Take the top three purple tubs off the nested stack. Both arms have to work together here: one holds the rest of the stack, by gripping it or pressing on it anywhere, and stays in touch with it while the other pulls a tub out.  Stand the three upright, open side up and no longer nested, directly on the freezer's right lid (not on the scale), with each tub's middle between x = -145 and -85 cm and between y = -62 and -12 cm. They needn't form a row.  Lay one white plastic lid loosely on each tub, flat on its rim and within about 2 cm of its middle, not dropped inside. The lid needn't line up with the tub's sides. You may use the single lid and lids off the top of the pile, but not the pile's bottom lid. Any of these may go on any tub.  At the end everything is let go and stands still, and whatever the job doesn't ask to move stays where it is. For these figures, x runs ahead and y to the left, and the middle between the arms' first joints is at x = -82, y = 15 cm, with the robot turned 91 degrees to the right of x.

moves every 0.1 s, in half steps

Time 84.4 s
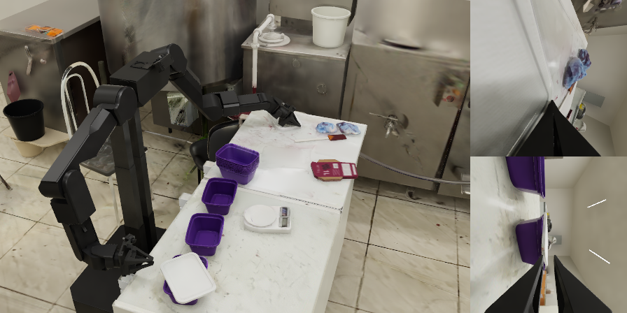C535 R434790518600501492501400500017e375725537 L582811761579559484558419490000e469774759

R469418497 L483472529
R467428508 L483448529
R481452507 L471440542505502495514
R494478503 L465434553504506491507
R500494502 L466450557505504493500
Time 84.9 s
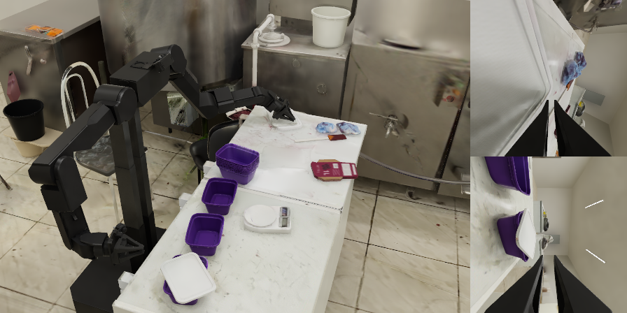C535 R428778517600500491501400502017e372712535 L574805768578560482559420490006e462774764

R501500504 L462464558505504493500
R501500504 L458468550503506491505
L446476559505506493505
L446474563505506493509
L450468560504508491507
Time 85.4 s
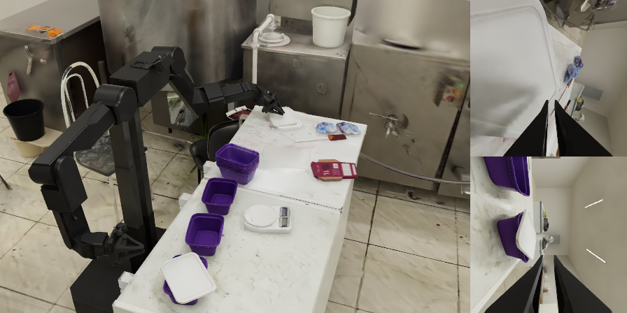C535 R429778517600500491500400501017e372712535 L561802779579556477555418488012e449773773

L452468559503508491500
L450472560503506493506
L450474560505506493506
L449474556505508493500
L449474556503508495506
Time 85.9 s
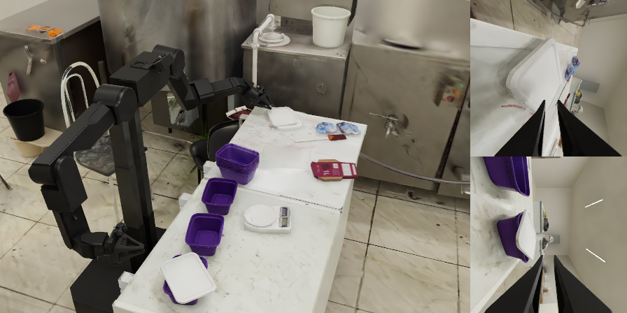C535 R429778517600500491500400500017e372712535 L547800791580552471550415485020e437770779

Re488500502 L455476553503506495505
Re488500502 L464478549503504495500
R502496500 L472484538
R506496497 L485490527
R506496497 L488488523504502497500
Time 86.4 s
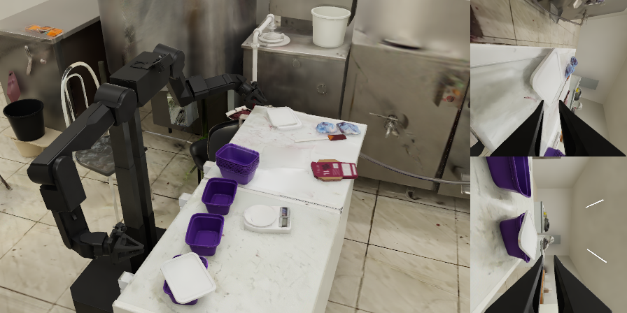C535 R428779518600501492501400500017e371713535 L539798798581550469547414483023e430767783

R504496497 L487486521
L484490525502502500500
L489490520
R496504503 L493488519
R498504500 L493486519502502498500
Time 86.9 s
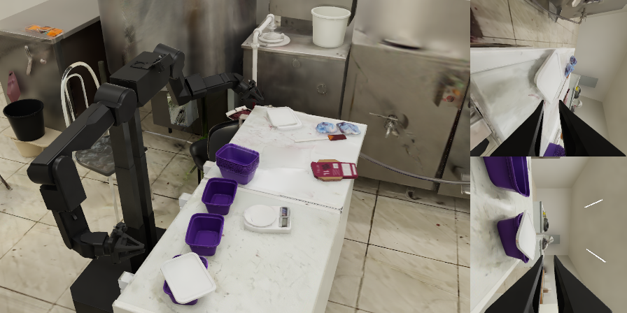C535 R429778518600500491500400500017e371712535 L536797801581549467546413482023e427766784

R500500500 L491488520
L491490520
L498490513
L503490508
L505490507
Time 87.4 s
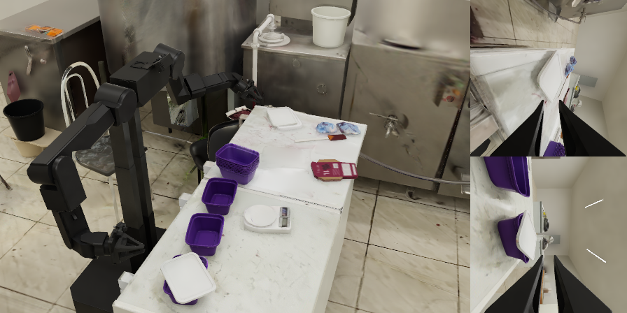C535 R429778518600500492500400500017e371712535 L534797803581549467546413483023e426766784

L505490505
L505490505
L505490503
L502494502
hold
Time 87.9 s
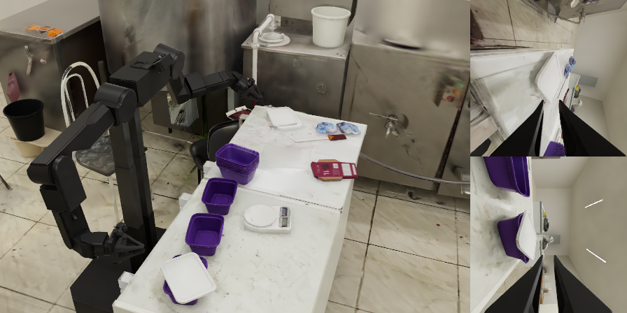C535 R429778518600500492500400500017e371712535 L535796804581549468546413482023e427765785

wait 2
L509524496
L517550495
L521576490498500502500
L527580483
L525570483
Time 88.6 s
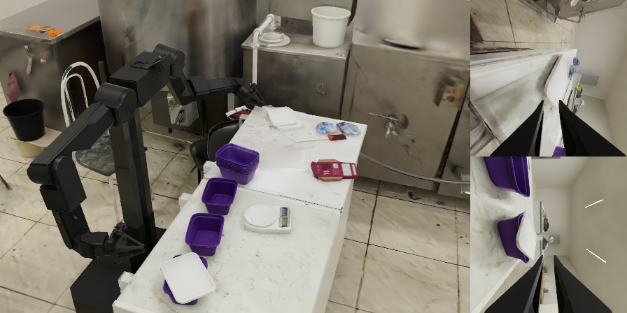C535 R429778518600500492500400500017e371712535 L539805804581549468544413479023e432766784

L521560484497500505500
L514538485
L508520486
L514508485
L521508482
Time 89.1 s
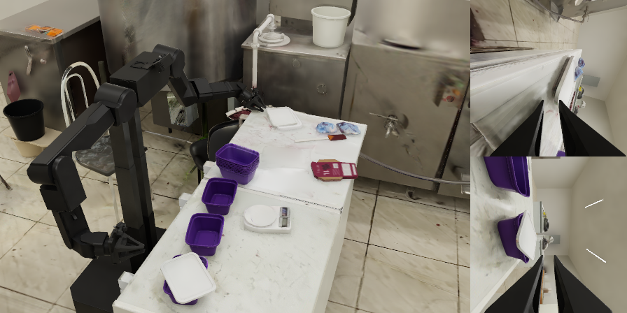C535 R429778518600500492500400500017e371712535 L540811804580550468546413480023e435767782

L527508479
L527508479
L525508481
L525506481
L520492484494500489494
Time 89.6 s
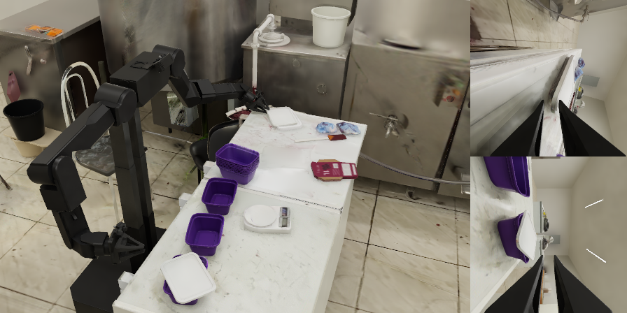C535 R429778518600500492500400500017e371712535 L545811801581548467544413480022e439768781

L516482487490502479494
L510480490487500474489
L509482492485496474493
L506488487483498475495
L505490485483498475500
